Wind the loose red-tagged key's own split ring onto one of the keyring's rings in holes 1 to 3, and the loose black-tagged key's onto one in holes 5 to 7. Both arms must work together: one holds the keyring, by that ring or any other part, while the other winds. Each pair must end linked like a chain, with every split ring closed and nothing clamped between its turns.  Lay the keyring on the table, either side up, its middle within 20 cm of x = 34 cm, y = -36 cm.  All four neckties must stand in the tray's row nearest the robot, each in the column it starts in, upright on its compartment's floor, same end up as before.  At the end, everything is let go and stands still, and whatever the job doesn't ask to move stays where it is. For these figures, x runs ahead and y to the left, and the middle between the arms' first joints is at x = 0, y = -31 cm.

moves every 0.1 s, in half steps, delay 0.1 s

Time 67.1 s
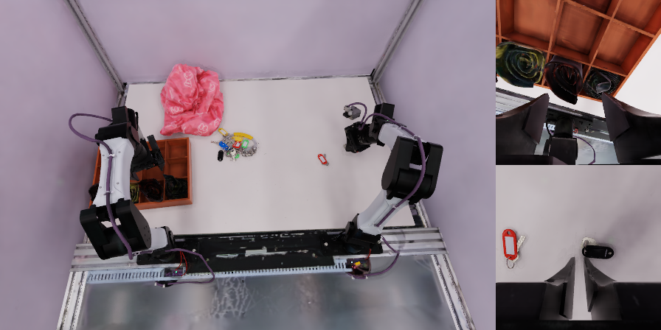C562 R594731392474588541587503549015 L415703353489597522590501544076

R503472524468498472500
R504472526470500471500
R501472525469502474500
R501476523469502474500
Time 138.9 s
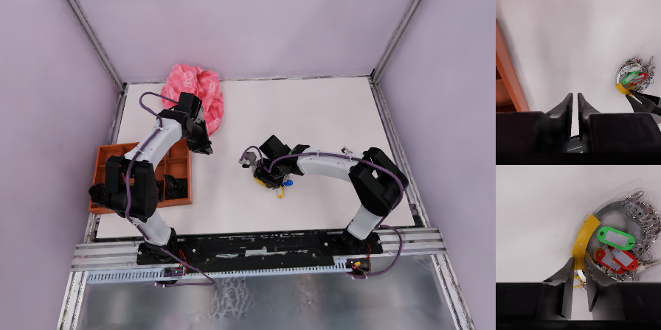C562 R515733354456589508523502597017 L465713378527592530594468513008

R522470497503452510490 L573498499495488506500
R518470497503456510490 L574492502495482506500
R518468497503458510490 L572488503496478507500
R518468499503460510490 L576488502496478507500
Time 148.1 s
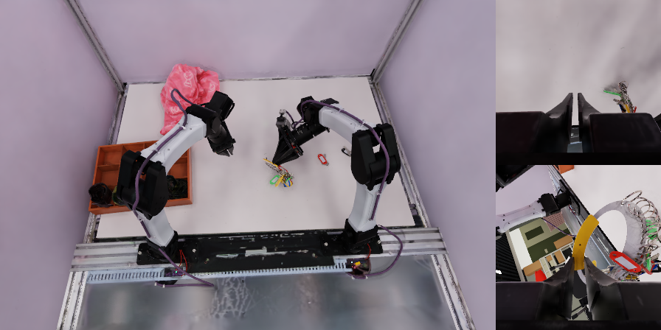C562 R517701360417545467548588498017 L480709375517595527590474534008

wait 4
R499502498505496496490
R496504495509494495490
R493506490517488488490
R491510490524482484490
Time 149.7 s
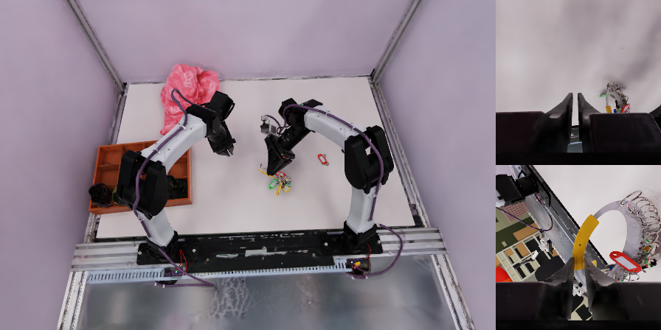C562 R513708352437566460558575532017 L480709375517595527590474534008

R505514503558462491490
R508514506558462493490
R509516510559460495490
R511522509557460495490
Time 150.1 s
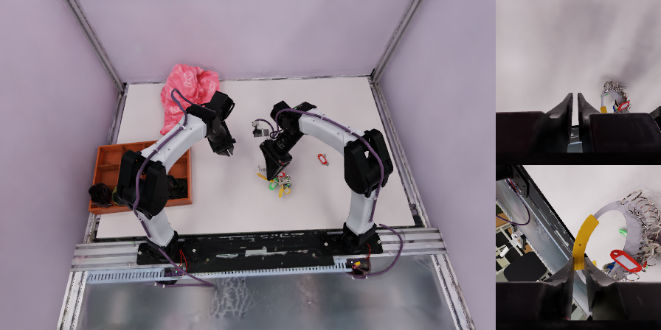C562 R514710349446575463554565553017 L480709375517595527590474534008

R512528513558460497490
R513532517558458499490
R513532521559458501490
R513530528559458503490
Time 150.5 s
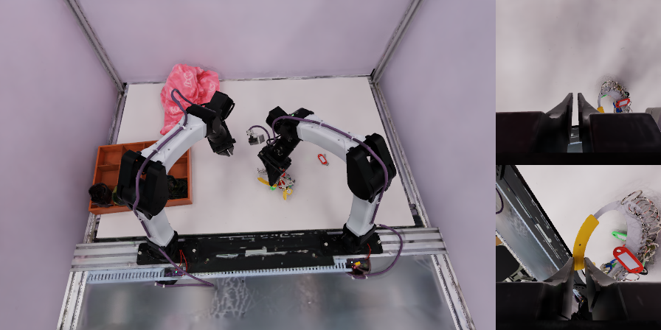C562 R516714346453582466544555571017 L480709375517595527590474534008

R509530531560458505490
R511530534562456506490
R508530539561456508490 L511502501501500502500
R507530544562456510490 L521504502499502502500
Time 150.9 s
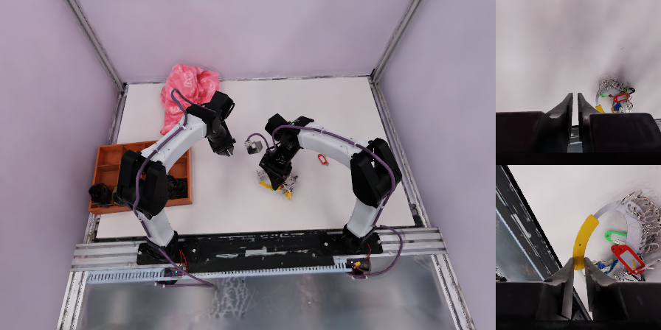C562 R519719344457586472530543585017 L480709375517595527590474534008

R505530551560456513490 L539510503495504506500
R506530553561456515490 L557510503494504508500
R502526556559458515490 L570512497493506512500
R500524556557460516490 L569514492492506515500
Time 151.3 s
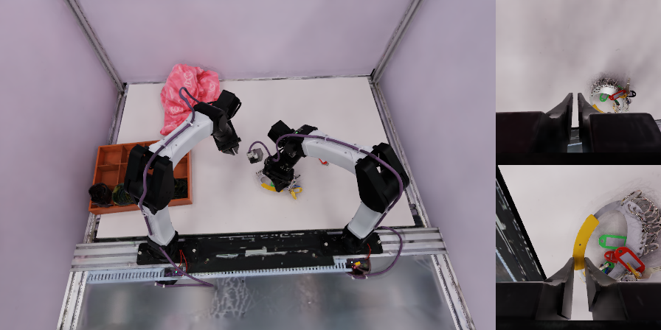C562 R521724345457587478512530595017 L488711377517595525592476531008

R499520557553464515490 L557516489490504516500
R497518557550468514490 L549518489490502516500
R496514556546472513490 L534522489491498513500
R496514556543476512490 L526526488495496512500
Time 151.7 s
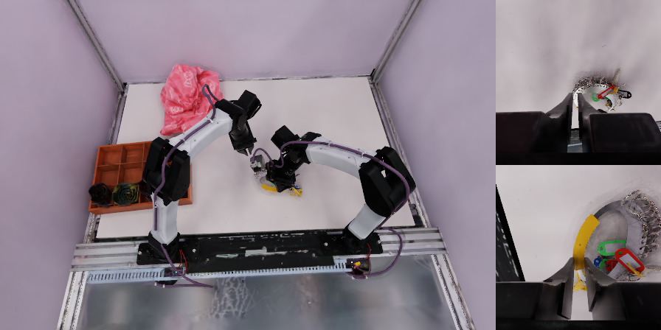C562 R522727346454587482496518598017 L499714378514597521594480528008

R499512552538480507490 L521528485497496509500
R500510548531484505490 L522528489498496507500
R499504544526490503490 L517518493500498506500
R498504540524492503490 L520518498
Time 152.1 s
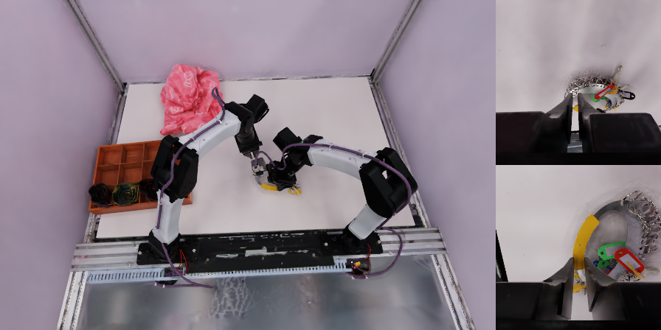C562 R522729348452586484489512599017 L501719377511598519594483529008

R495502539523494501490 L521514502
R495502537521496502490 L524512503
R495502537521496502490 L520508502
R497502537521496502490 L518508503
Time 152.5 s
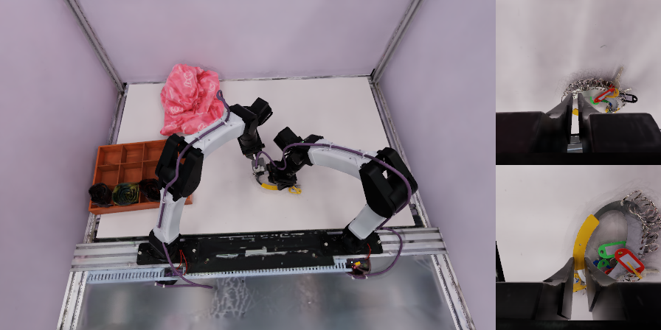C562 R522729349452586485487510599017 L504722376511598518594484529008

R496502535520498502490 L516506504
R496500528517500501490 L518508505
R498498520511500501490 L520510502
R497496511506500500490 L520508502
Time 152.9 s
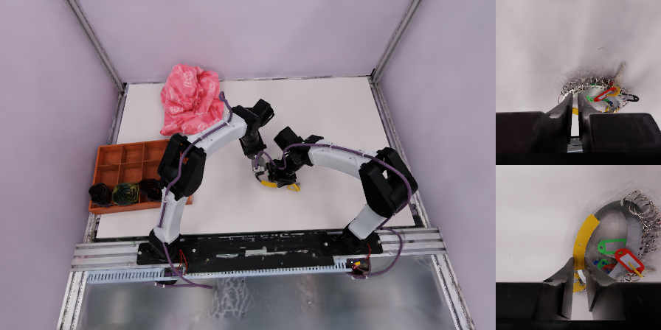C562 R522730353452587491486503599017 L505723377511598518594484530008

R497496505 L515504502
R498496501 L511498501
R498496499 L509496501
R498496499 L508496500
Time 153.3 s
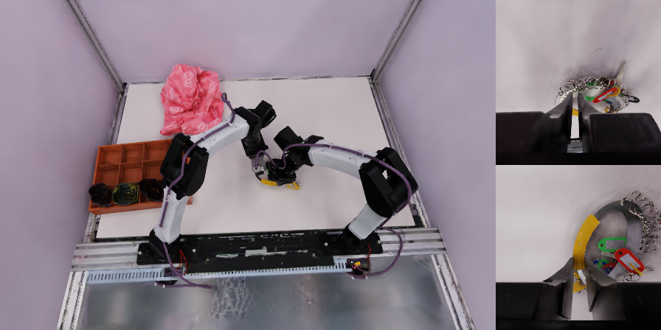C562 R522730353452587492486502599017 L506725377511598518594484530008

R498496499 L508496500
R498496499 L506496500
R498496499
R498496499
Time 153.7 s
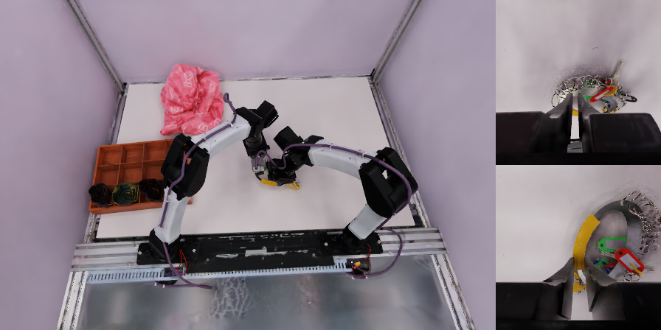C562 R522730353452587492486502599017 L508724377510597521594484529008

R498496499 L496502499
R498496499 L497504497
R498496499 L497502497
R498496499 L497502497
